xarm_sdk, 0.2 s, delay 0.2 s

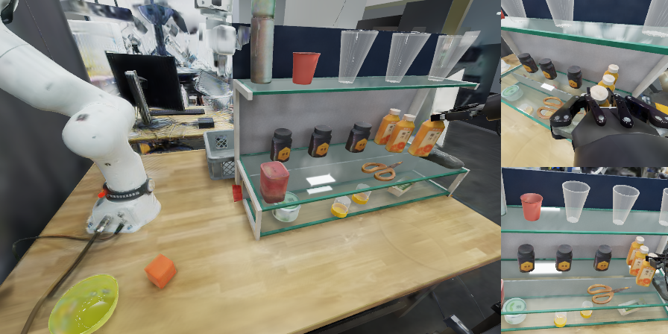R 640 -248 328, 83 32 -46, 37 -93 2, 41. Camera 180 577 537, 80 -25 -55, -28 -96 3
arm.set_servo_cartesian([639.9, -247.8, 327.5, 177.9, -62.5, 23.7])
arm.set_gripper_position(393)

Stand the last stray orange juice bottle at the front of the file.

arm.set_servo_cartesian([670.8, -272.9, 284.4, 180.7, -62.1, 23.4])
arm.set_gripper_position(10)
